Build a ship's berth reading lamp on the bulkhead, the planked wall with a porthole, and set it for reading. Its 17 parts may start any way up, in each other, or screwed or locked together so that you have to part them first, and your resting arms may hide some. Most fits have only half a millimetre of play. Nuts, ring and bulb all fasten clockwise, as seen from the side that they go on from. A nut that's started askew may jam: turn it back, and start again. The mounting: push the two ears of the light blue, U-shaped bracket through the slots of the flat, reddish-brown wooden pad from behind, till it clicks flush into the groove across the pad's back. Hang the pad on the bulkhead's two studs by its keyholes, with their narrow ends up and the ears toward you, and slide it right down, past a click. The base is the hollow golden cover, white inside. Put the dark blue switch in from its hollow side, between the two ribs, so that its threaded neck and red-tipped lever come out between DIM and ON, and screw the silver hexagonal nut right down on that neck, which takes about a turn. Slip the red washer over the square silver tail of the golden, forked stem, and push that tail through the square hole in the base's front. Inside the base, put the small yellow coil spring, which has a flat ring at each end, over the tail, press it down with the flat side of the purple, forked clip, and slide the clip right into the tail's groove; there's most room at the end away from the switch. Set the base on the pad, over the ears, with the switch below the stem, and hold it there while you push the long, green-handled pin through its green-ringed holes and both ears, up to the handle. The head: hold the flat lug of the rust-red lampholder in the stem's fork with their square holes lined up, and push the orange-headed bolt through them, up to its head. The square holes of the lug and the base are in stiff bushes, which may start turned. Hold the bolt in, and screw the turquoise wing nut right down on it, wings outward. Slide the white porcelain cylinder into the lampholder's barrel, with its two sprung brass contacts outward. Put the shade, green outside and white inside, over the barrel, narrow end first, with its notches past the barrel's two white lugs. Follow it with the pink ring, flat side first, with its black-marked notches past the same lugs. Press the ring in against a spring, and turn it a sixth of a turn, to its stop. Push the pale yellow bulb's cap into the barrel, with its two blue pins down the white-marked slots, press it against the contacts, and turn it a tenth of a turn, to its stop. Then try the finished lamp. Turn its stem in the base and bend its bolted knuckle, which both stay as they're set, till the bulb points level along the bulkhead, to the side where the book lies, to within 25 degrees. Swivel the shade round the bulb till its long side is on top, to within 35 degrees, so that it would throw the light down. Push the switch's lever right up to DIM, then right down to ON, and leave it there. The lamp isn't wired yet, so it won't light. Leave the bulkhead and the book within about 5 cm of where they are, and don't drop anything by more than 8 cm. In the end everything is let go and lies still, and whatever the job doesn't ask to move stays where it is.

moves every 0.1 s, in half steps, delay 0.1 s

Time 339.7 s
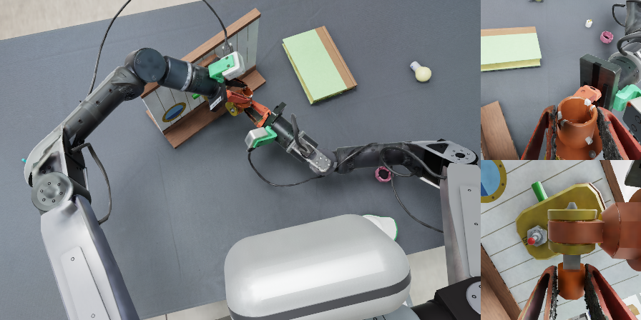C574 R504714347423493564531409528017 L504698344580560504514487402028

L497500503495496497490
L495500503493496494490
L495500503495498497490
L498502502
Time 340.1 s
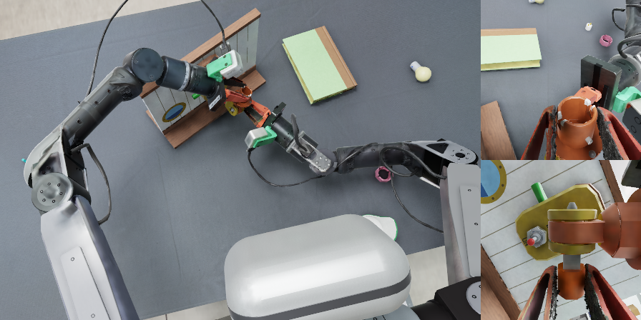C574 R504714347423493563531409528017 L503698344582557504516483403028

R500502500
hold
R500500502
R500500502502502500490
hold
R500498502506504501490
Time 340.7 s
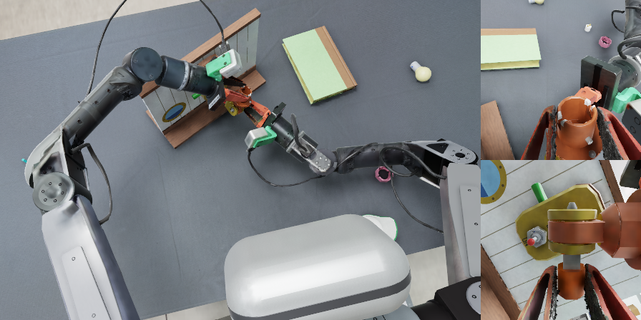C574 R504714347423493564532409528017 L503698344582557503516483403028

R500498500506504501490
R498498500498500498490
R500500502494496492490
R500498500498498498490
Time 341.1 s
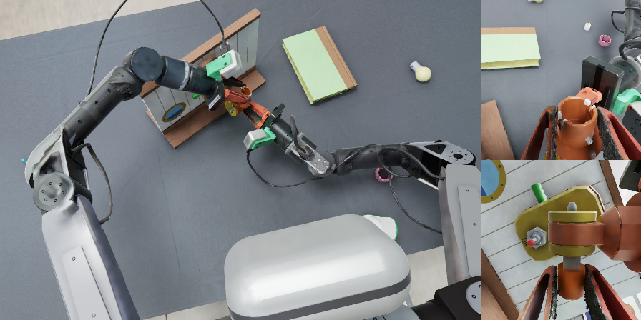C574 R504714347423494564530409527017 L503698344582558503516483403028

R500498500505502505490
R500500500510506509490
R498500500512508509490
R498500500504502501490
